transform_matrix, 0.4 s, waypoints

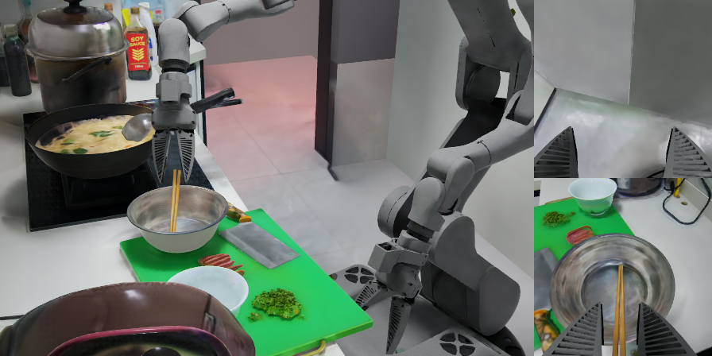R 684 -165 126, 34 53 -78, 84 -54 0, 45. L 430 232 -168, 49 0 -87, -2 -100 -2, 119. Base. Camera 1273 1050 785, -51 -74 -44, -82 57 0
right matrix: 0.419 0.843 0.337 0.684 0.654 -0.538 0.532 -0.165 0.630 -0.002 -0.777 0.126; gripper: 0.045
left matrix: 0.870 -0.019 0.494 0.430 -0.025 -1.000 0.004 0.232 0.493 -0.015 -0.870 -0.168; gripper: 0.119
base: 0.000 0.000 0.000

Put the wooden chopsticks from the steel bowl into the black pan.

right matrix: 0.440 0.837 0.324 0.701 0.676 -0.546 0.494 -0.137 0.591 0.001 -0.807 0.073; gripper: 0.035
left matrix: 0.870 -0.019 0.493 0.430 -0.025 -1.000 0.004 0.232 0.493 -0.015 -0.870 -0.168
